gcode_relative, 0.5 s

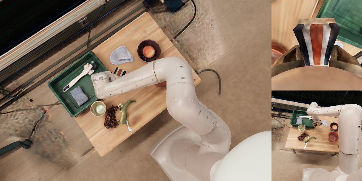R 634 51 132, 11 -31 -94, 91 41 -3, 80. Camera 398 120 1348, 9 -8 -99, -63 -78 1

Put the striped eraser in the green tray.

G91 G1 X61.6 Y102.3 Z-14.7 A-5.5 B-4.8 C-10.0 S40.1
